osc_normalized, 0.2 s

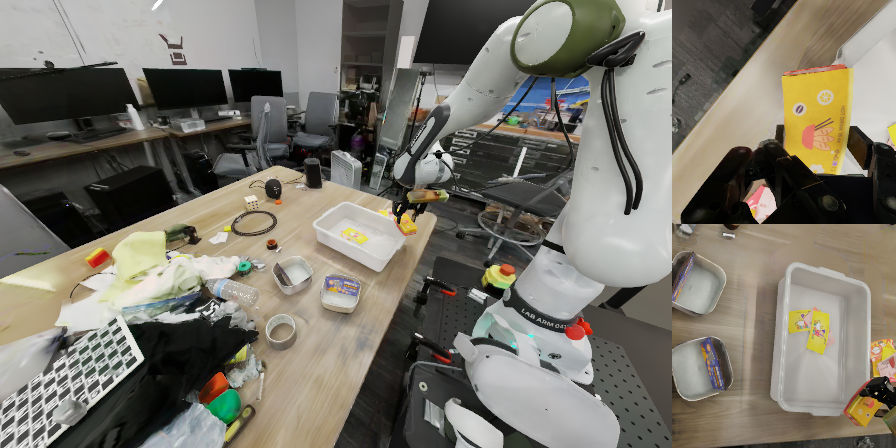R 373 -312 127, 0 0 -100, 79 61 0, 57. Camera 276 507 657, 37 -72 -59, -87 -48 3

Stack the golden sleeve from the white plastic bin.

[-0.006, 0.011, 0.011, 0.004, 0.000, -0.001, -0.79]
